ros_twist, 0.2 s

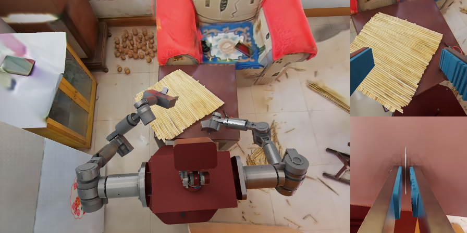R 348 -193 18, 0 1 -100, 8 -100 -1, 9. L 459 59 376, 46 -42 -78, -49 -85 17, 73. Camera -20 50 1416, 33 -1 -95, -6 -100 -1

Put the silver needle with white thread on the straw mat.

right_twist: {linear: {x: -0.004, y: 0.003, z: -0.015}, angular: {x: 0.00, y: 0.00, z: 0.00}}
right_gripper: {position: 0.009}
left_twist: {linear: {x: 0.000, y: 0.000, z: 0.000}, angular: {x: 0.00, y: 0.00, z: 0.00}}
left_gripper: {position: 0.074}
